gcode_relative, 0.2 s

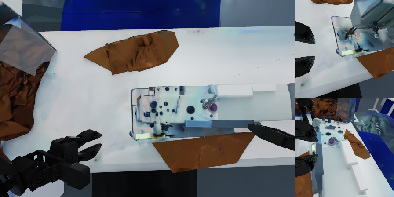R 315 -266 280, 38 63 -68, -4 -72 -69, 28. L 271 156 96, 23 -52 -82, -95 8 -31, 27. Camera 321 20 862, 11 -3 -99, 0 -100 3

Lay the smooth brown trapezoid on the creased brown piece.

T1 G91 G1 X-9.0 Y-5.7 Z-4.6 A-1.6 B0.5 C-1.0 S28.4
T2 G91 G1 X-3.6 Y-4.1 Z-1.9 A1.0 B-0.6 C-2.7 S27.6
